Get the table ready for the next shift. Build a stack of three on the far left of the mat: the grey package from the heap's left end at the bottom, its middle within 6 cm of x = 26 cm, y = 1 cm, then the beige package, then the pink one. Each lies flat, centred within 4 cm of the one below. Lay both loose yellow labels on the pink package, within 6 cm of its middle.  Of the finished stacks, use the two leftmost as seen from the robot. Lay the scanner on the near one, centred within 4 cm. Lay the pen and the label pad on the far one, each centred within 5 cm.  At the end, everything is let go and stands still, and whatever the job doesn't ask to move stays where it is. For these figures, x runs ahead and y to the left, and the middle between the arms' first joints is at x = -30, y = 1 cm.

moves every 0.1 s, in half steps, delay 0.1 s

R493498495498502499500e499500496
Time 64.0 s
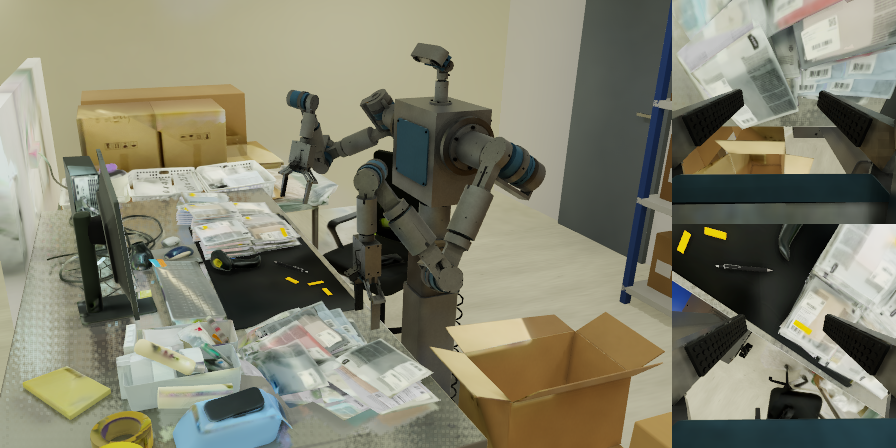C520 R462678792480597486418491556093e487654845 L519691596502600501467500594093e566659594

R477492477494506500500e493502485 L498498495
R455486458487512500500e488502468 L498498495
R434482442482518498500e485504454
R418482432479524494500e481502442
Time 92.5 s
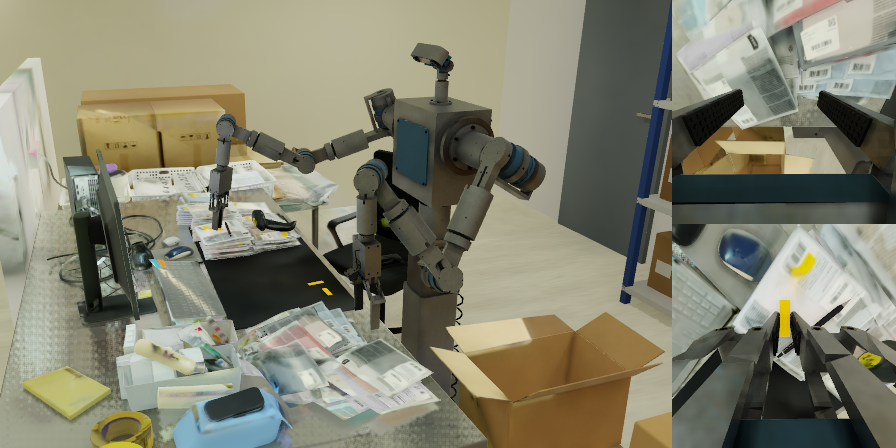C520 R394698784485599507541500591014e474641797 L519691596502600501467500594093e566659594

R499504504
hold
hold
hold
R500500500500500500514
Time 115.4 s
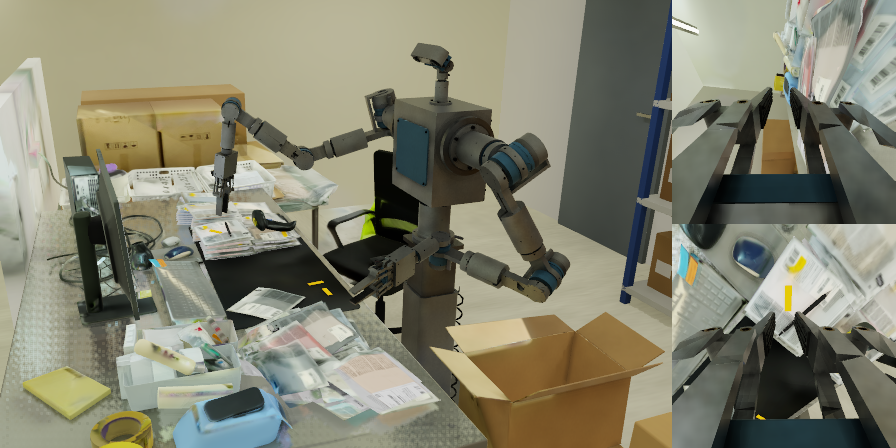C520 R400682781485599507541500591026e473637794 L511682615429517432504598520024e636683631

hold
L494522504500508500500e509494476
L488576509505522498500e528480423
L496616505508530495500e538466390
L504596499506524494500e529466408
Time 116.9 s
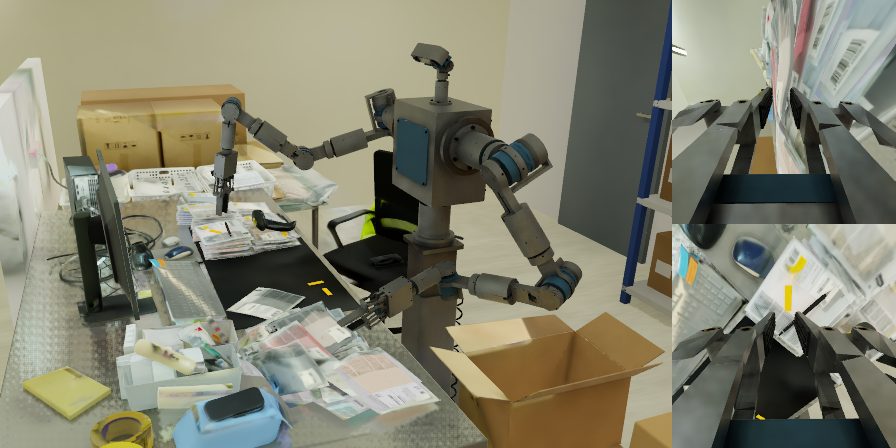C520 R400682781485599507541500591026e473637794 L502703612419522446511596524024e637679612

hold
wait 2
L516498508e512496502
L549490524e534490506
L554488526e538488507
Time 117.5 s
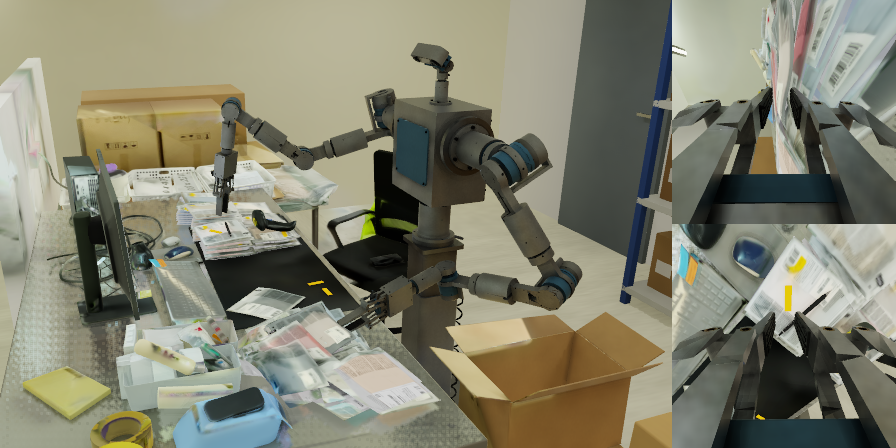C520 R400682781485599507541500591026e473637794 L505702613419523446511596525024e638679612

L528496512e520494503
L506500502
hold
hold
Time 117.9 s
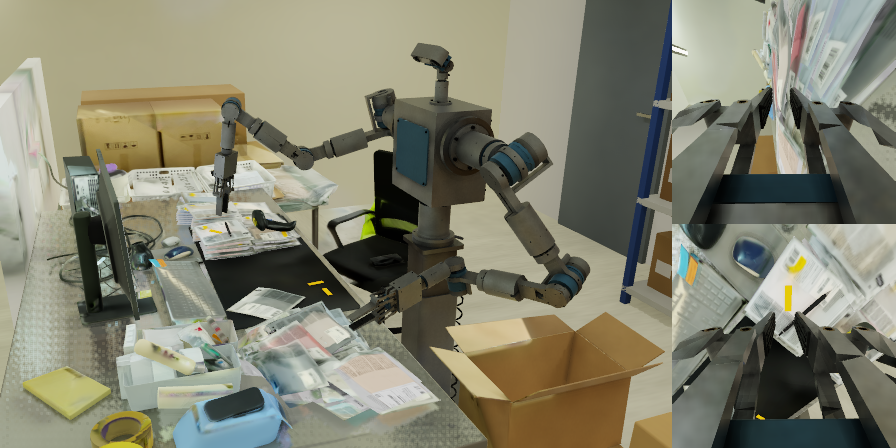C520 R400682781485599507541500591026e473637794 L510701616419523447511596525024e642678613

hold
L498464499495498509500e497502501
L498398499483496524500e494506506
L502390501480496525500e493506508
L502448501491498514500e497502503
L500490500
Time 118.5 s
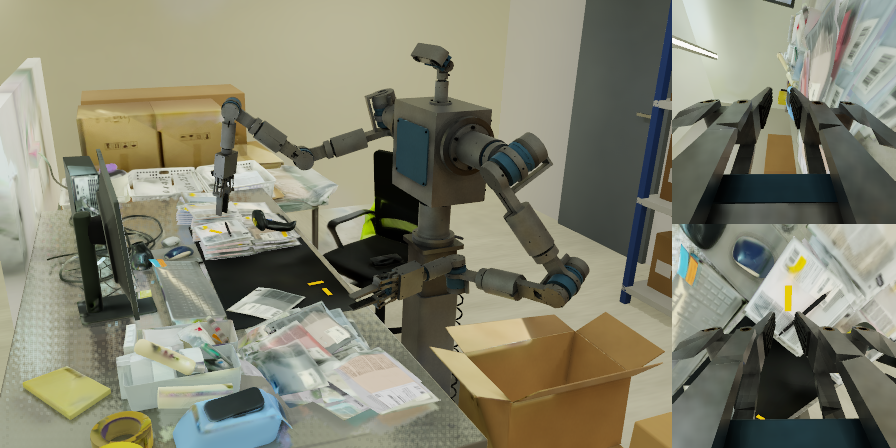C520 R400682781485599507541500591026e473637794 L510686616418507443498599515024e641678614

hold
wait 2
L494502494501498498500e494504506
L481510476502490494500e478514520
L465518455504482489500e454526539
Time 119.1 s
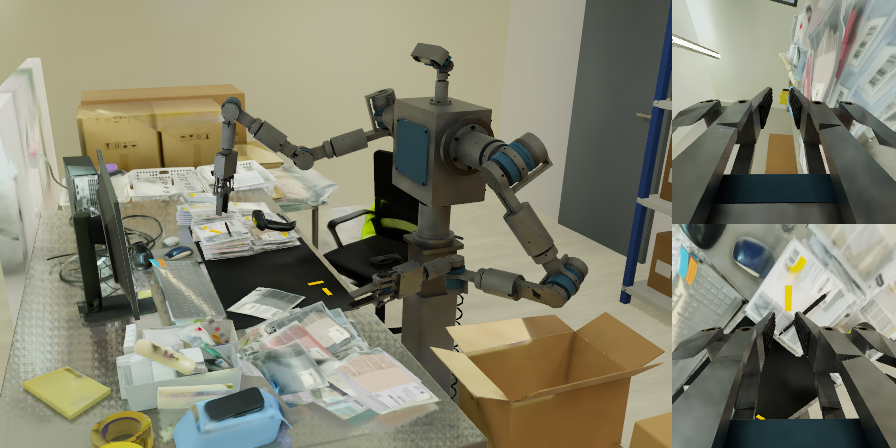C520 R400682781485599507541500591026e473637794 L509685614419507442497599515024e639679616

L449524446507476481500e434532553
L439530446512476479500e415532565
L431536460521480478500e403526569
L426534480525484477500e393518572
